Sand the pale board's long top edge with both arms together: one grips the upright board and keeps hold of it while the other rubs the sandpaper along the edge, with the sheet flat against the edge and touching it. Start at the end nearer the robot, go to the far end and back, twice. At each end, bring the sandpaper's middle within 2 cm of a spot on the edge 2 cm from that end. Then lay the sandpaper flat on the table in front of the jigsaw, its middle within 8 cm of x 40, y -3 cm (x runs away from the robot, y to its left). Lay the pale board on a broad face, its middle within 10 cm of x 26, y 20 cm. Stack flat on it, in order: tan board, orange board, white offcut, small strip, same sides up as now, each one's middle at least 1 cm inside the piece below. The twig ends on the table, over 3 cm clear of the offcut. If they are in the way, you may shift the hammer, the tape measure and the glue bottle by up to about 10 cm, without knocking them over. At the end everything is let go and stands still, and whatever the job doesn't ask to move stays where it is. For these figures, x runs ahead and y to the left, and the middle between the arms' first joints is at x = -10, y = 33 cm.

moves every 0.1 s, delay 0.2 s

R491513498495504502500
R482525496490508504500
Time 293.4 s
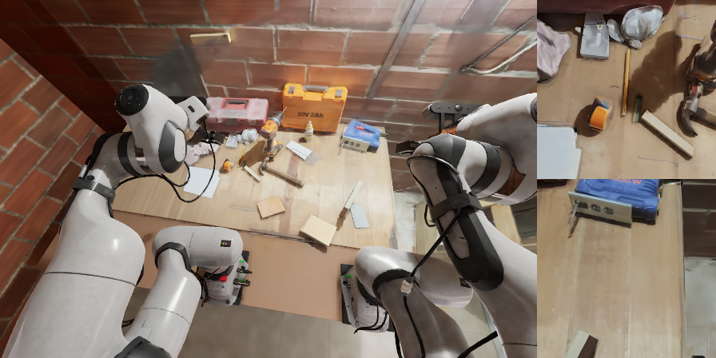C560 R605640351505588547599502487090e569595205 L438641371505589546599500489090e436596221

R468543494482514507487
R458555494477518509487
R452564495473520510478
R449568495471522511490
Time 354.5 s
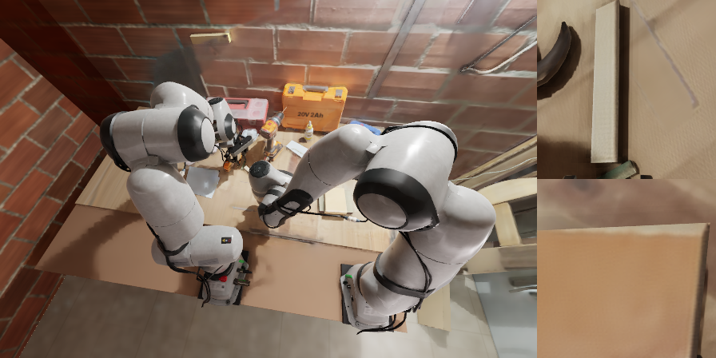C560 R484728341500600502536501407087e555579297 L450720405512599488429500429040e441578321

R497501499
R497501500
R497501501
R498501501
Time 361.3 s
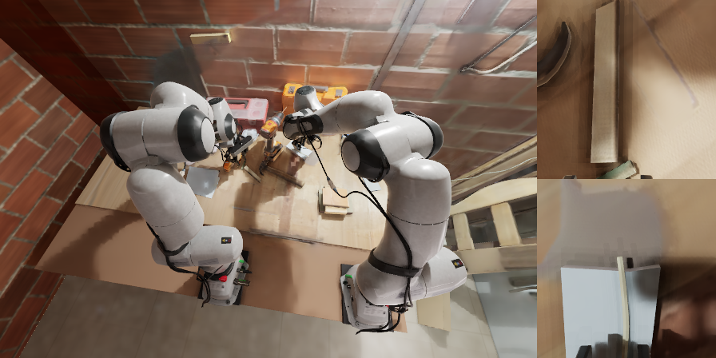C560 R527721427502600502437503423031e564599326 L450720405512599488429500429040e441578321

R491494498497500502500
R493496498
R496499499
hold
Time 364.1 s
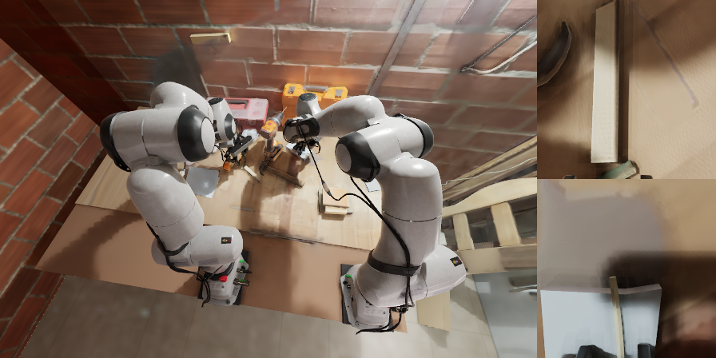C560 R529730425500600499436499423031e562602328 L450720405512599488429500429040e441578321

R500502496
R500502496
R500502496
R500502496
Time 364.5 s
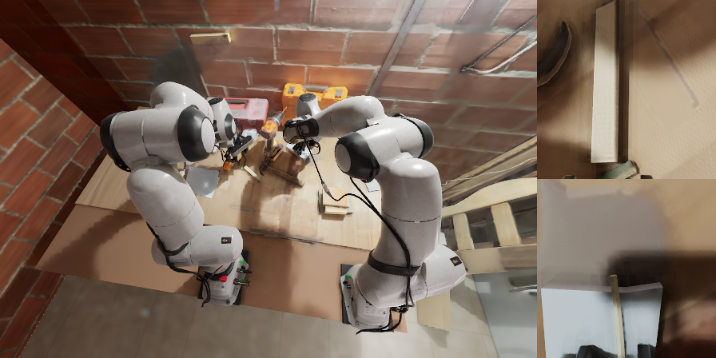C560 R529730425500600500436500423031e562602328 L450720405512599488429500429040e441578321

R500502496
R500502496
R500502496499499500470
R500502496499499500470
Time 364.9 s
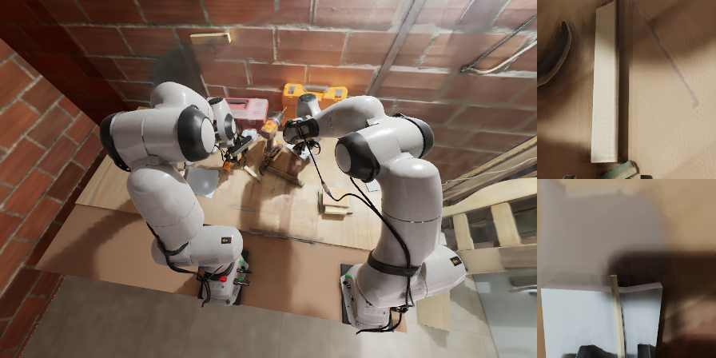C560 R529730425500600500436500423031e562602328 L450720405512599488429500429040e441578321

R500502496499499500471
R502503497499500500487
R502502497499500500492
R502502497499500500492
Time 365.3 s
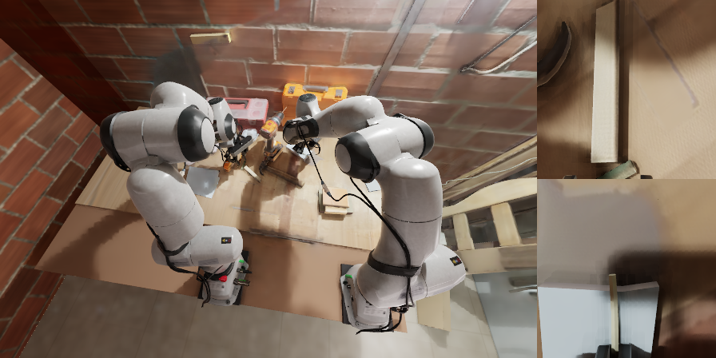C560 R528730425500600500437500422009e562602328 L450720405512599488429500429040e441578321

R502502497499500500492
R502502497
R502502497
R502502497
R502502497
R502498497
R502493497
R502483497
R502473497
R502473497
R502474498e499487489
R502479498e499489491
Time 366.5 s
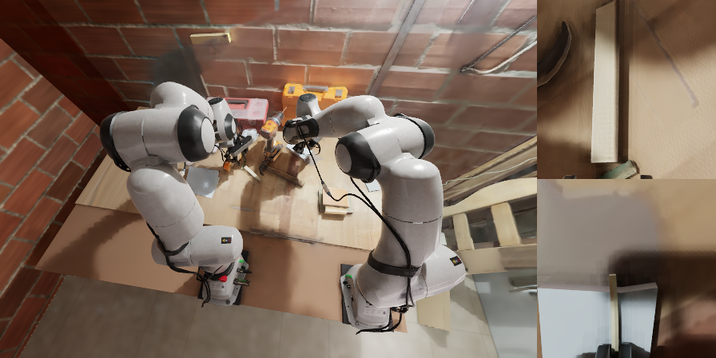C560 R528729425500600500437500422009e562601327 L450720405512599488429500429040e441578321

R502484499
R501486499
R501487500
R501488500
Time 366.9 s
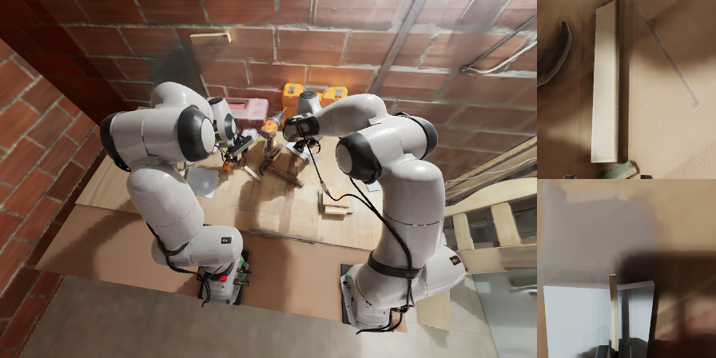C560 R529727424499600500437500423009e561599326 L450720405512599488429500429040e441578321

R501490501
R500494501
hold
R499502501
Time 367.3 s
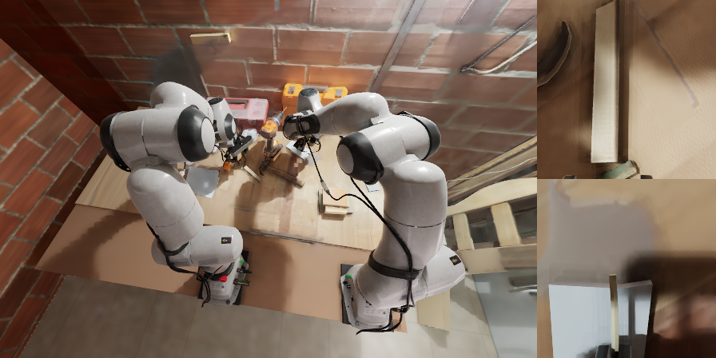C560 R529723424500600499437499423009e562598325 L450720405512599488429500429040e441578321

R500503501
R500503501
R500503501
R500503501
R500503501
R499503501
R499503502
R499502502
R499502502
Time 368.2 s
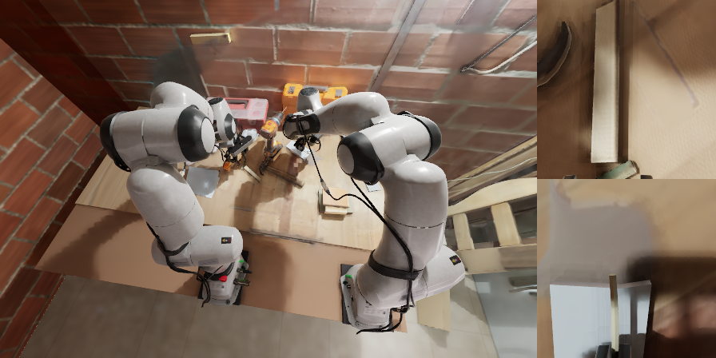C560 R529723424500600499437499422009e562598325 L450720405512599488429500429040e441578321

R499501503
R499500503
R499500503
R499499503
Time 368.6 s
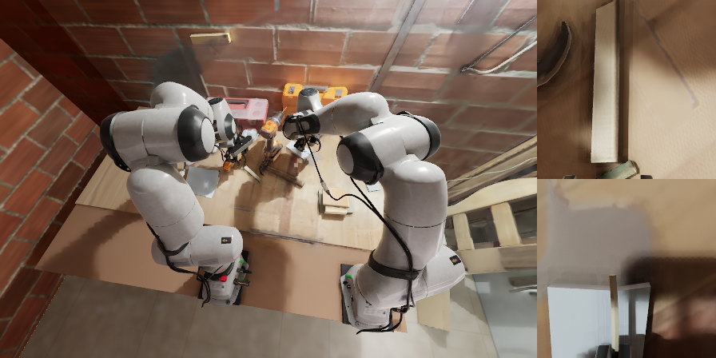C560 R529723424500600499437499422009e561598325 L450720405512599488429500429040e441578321

R491500489
R484500475
R477506459
R474510445
R479516446
R485520452e486486481
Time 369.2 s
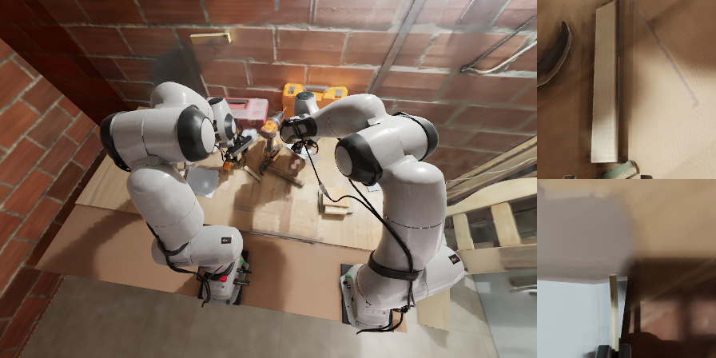C560 R524726420499600499439499421009e559598324 L450720405512599488429500429040e441578321

R495516467e487491486
R502512479501503499492
R505504488
R505500492
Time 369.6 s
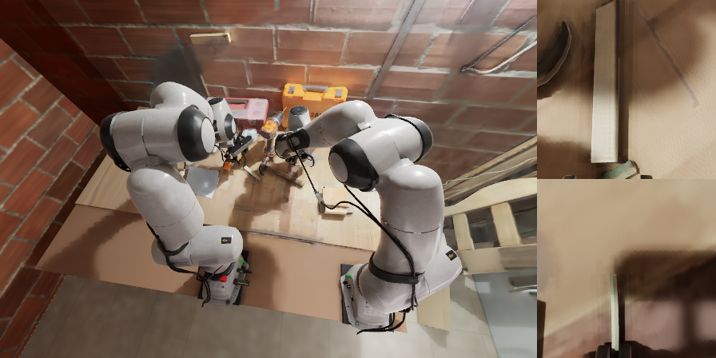C560 R518733408499600499438499422009e555596321 L450720405512599488429500429040e441578321

R505499493500501500520
R505499492500501500520
R504499492500501500520
R504499492500501500510
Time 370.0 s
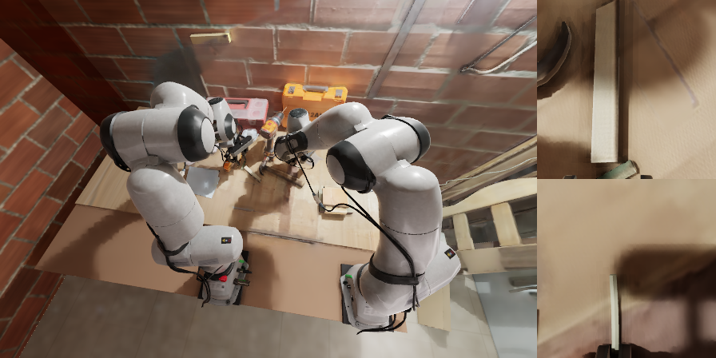C560 R518734408500600500438500422014e554596320 L450720405512599488429500429040e441578321

R500500500
R500500500
hold
hold
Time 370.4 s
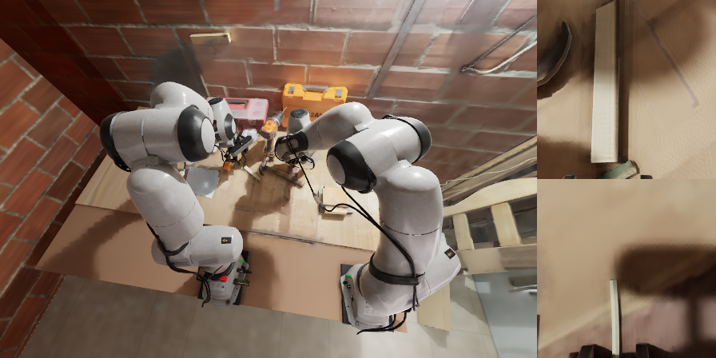C560 R519734408500600500437500422029e554596320 L450720405512599488429500429040e441578321

hold
R499499495
R499499491499500500500
R499495492
R499491492
R499483492
R500475492e498485483
R502471496500500501500e500483482
R505469498501500501500
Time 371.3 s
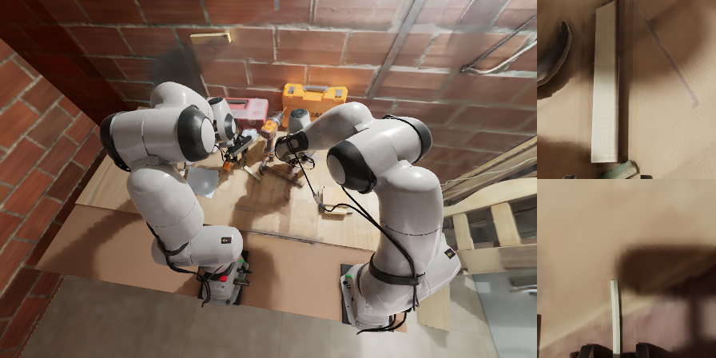C560 R519734408500600500437500422029e554595320 L450720405512599488429500429040e441578321

R510471506503500504521
R516474512505500507521
R522478522508500510540
R527482530510501512535
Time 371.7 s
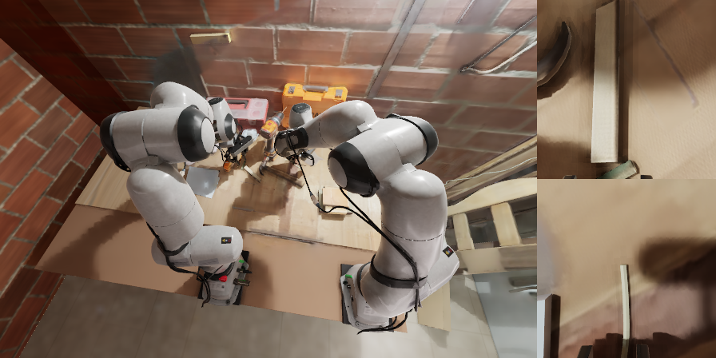C560 R519726410497600503436501423036e555592316 L450720405512599488429500429040e441578321

R526487531509501512540
R523490529508501511530
R516493524506500507518
R510496521504499505506
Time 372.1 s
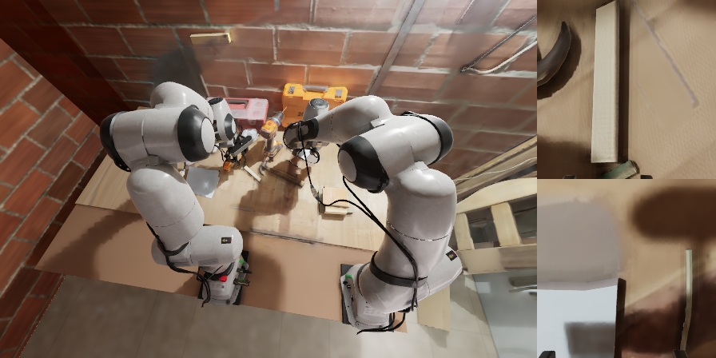C560 R527722420486598513434500425077e560591317 L450720405512599488429500429040e441578321

R502499513502498503500
R496500510501498502500
R493500508
R493500508
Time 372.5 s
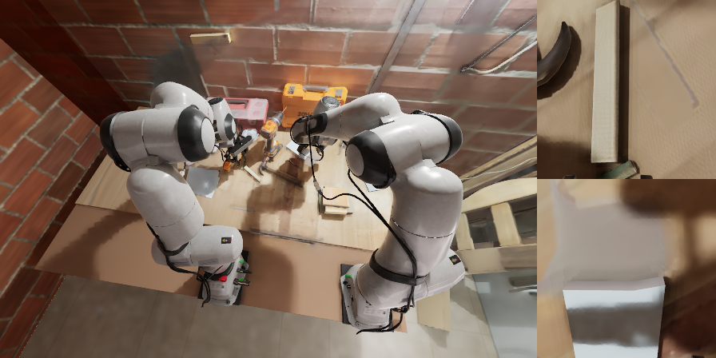C560 R533721424482597517433500426090e564591319 L450720405512599488429500429040e441578321

R494501508
R495501507
R496501507
R498501505
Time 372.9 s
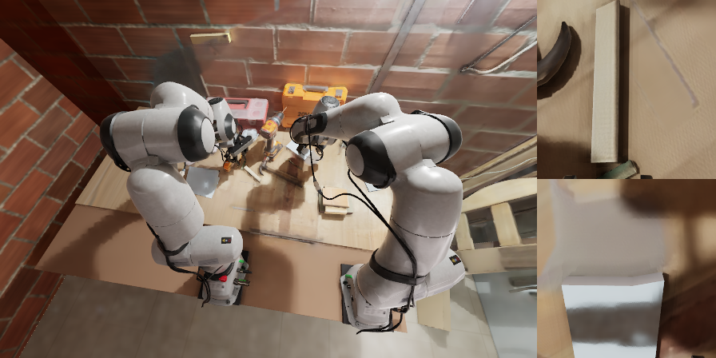C560 R532721425482597517433500425090e564591319 L450720405512599488429500429040e441578321

R500501503
hold
hold
R500499498
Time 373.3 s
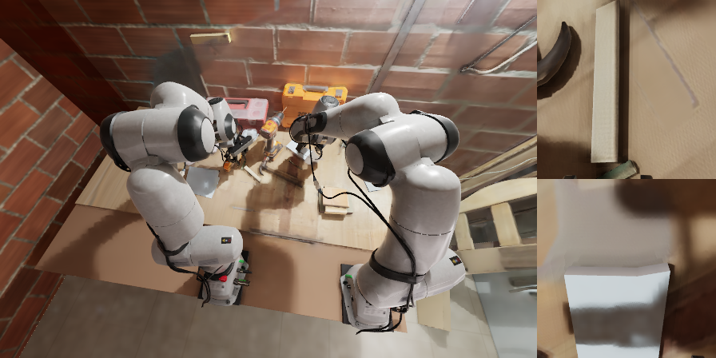C560 R531721427481597517434500425090e564592320 L450720405512599488429500429040e441578321

R499498498
R500498498
R500498498
R500499498
R500499498
R500499498
R499509499
R498520500
R497528501
R497534503
R496532507501501500500
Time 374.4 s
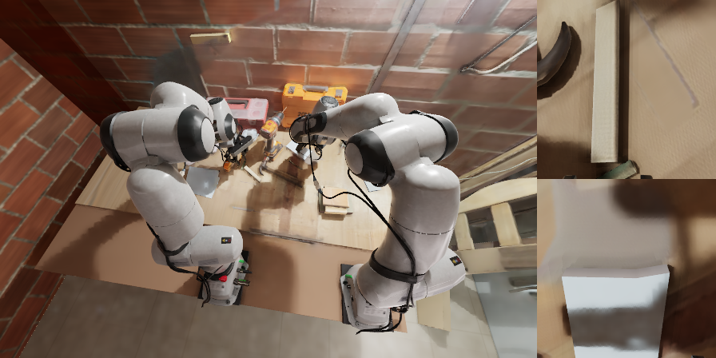C560 R530723426481597516434500425090e564593321 L450720405512599488429500429040e441578321

R496529509
R496524510
R496520510
R497514509
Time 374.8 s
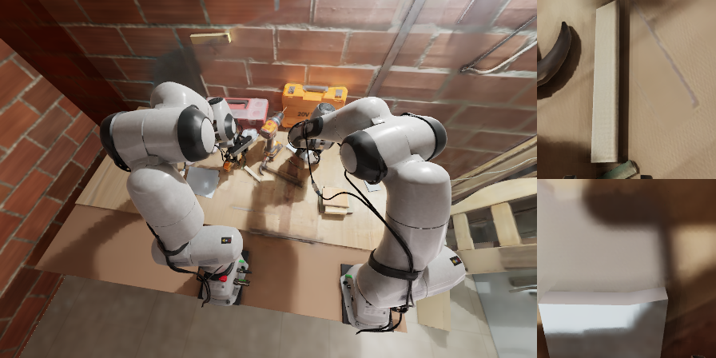C560 R530731425481597515434499425090e563597324 L450720405512599488429500429040e441578321

R498509508
R499505507
R499503506
R499503505502501501460
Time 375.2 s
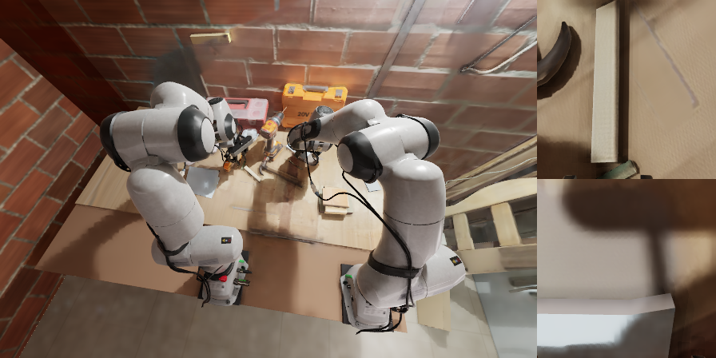C560 R529735426481597515434499425090e562600326 L450720405512599488429500429040e441578321

R500503503501500501460
R500502501500500500460
R501501501500500500460
R501502499500500500460
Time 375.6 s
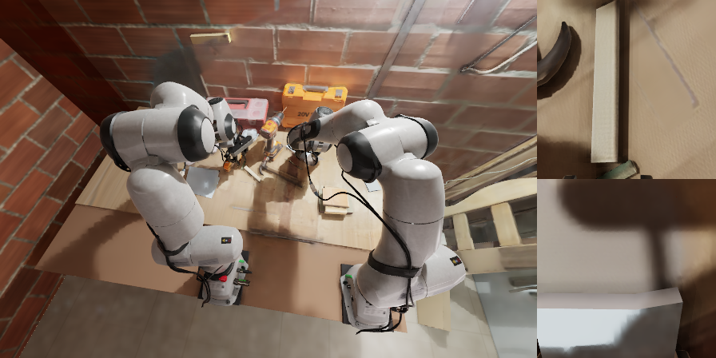C560 R529735428481597517434500425073e562600327 L450720405512599488429500429040e441578321

R501502499500500500460
R501502499500500500460
R501502499
R501502499
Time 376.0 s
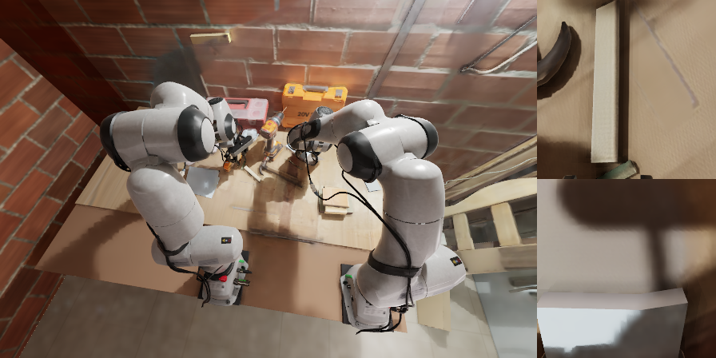C560 R529735428480597517433500425068e562600327 L450720405512599488429500429040e441578321

R501502499
R501502499
R501497499
R501492499
R501482499
R501472499
R500472499
R500473498
R501477496
R501481494
R501484493
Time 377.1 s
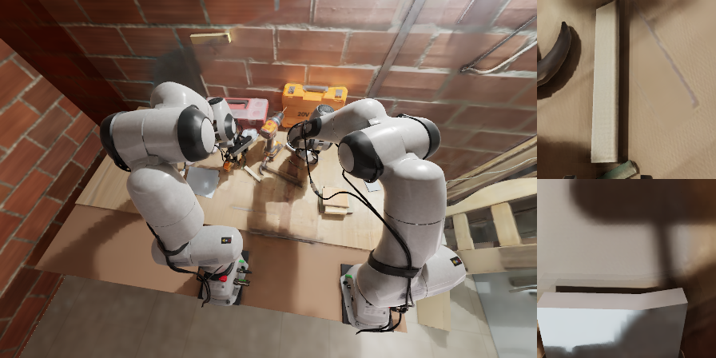C560 R529733429480596519433500425068e563599326 L450720405512599488429500429040e441578321

R501486494
R501489494
R501494494
R501499495
